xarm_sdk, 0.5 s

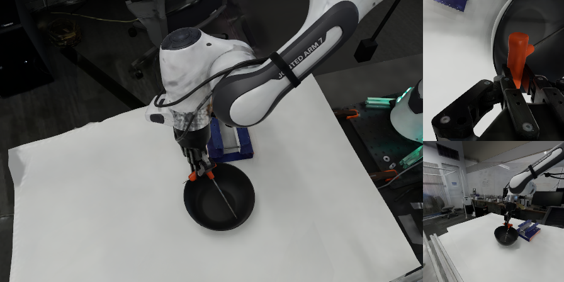R 688 73 105, 1 26 -97, -31 92 24, 19. Camera 745 427 840, -13 -50 -86, -97 25 0
arm.set_servo_cartesian([687.7, 73.4, 105.0, 165.8, 5.2, -163.0])
arm.set_gripper_position(187)

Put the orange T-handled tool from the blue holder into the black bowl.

arm.set_servo_cartesian([685.5, 75.6, 101.9, 166.5, 6.0, -163.1])
arm.set_gripper_position(1)
